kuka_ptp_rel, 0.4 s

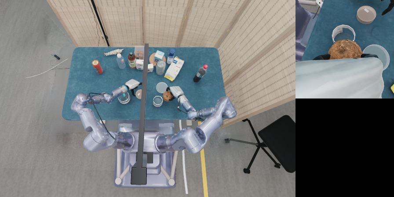R joints 42 -70 3 -112 -48 55 -21, 361 -165 106, -16 59 -79, 96 26 0, 54, tips -13 91 121, -24 136 140, -27 79 86, -39 82 70, -56 79 65. L joints -52 -89 -15 -75 78 24 -5, 415 78 51, -35 -49 -80, 81 -59 1, 95, tips 14 76 133, 26 158 138, 30 80 88, 41 82 68, 57 79 64. Camera -34 -14 1213, 31 1 -95, 4 -100 0

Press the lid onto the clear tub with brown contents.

R: PTP_REL {A1 0.44, A2 0.73, A3 -0.15, A4 -0.59, A5 -1.30, A6 -1.15, A7 0.50}
R: GRIP(36.5)
L: PTP_REL {A1 -0.31, A2 0.55, A3 0.24, A4 0.11, A5 0.07, A6 -0.24, A7 0.85}
L: GRIP(101.0)
